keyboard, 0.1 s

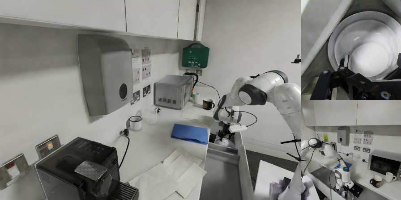R 615 743 1008, 0 100 0, -97 0 -24, 81. Camera 601, 0 36 93, 100 1 0

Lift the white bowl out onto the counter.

-
